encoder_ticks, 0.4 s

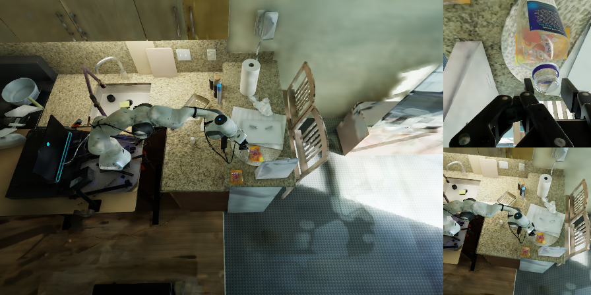R joints -5 52 -8 -62 9 143 -2, 880 -152 300, 47 -9 -88, 19 98 0, 38. Camera 601 -813 1644, 8 45 -89, 99 -17 0
1992,2638,1959,1347,2150,3676,2029,38

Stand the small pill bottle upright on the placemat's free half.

1993,2632,1959,1335,2150,3680,2028,53
